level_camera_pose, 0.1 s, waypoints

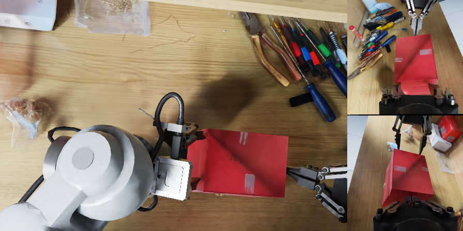R 384 753 93, -63 69 36, 5 -43 90, 5. L 239 756 106, 63 76 18, -5 28 -96, 63. Camera 859, 25 94 21, 97 -26 0
R596688273437569536505457590005 L560689277563576518495528404063

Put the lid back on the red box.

R596688274436568536505457590006 L562689277563575518494527404062
